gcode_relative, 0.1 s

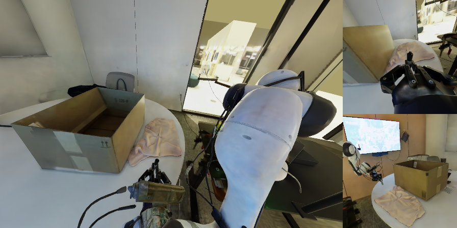R 501 299 112, 25 -94 -24, -95 -18 -26, 16. Camera 454 536 553, 4 -85 -53, -98 -13 14

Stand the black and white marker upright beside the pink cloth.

G91 G1 X2.0 Y-0.9 Z0.6 A-2.2 B2.0 C2.6 S0.2
